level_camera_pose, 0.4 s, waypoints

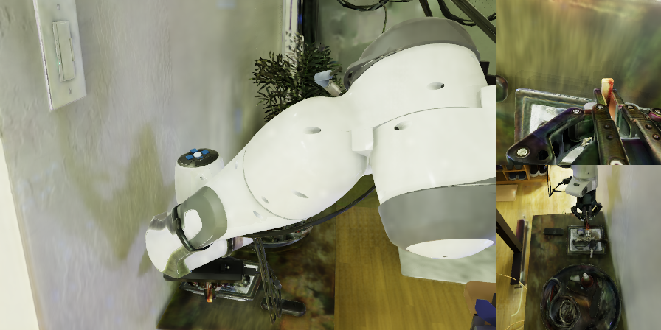R -77 585 797, 2 96 26, -100 0 4, 10. Camera 622, 0 36 93, 100 0 0
R481646449502596526400500504010

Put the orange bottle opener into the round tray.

R482632448501597526400500505000
